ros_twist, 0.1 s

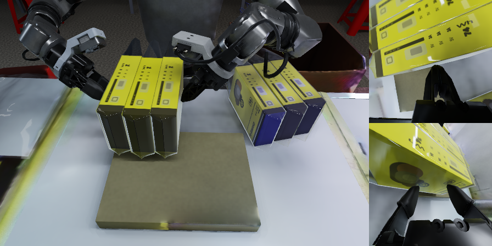R 234 -132 126, 34 81 -48, 84 -3 55, 54. L 237 20 127, 1 -60 -80, -93 28 -22, 0. Camera 603 29 433, -69 -2 -72, -3 100 0

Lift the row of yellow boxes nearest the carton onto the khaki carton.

right_twist: {linear: {x: 0.089, y: 0.060, z: 0.003}, angular: {x: 0.02, y: 0.03, z: 0.06}}
right_gripper: {position: 0.055}
left_twist: {linear: {x: 0.082, y: 0.042, z: 0.004}, angular: {x: -0.01, y: -0.03, z: 0.10}}
left_gripper: {position: 0.000}
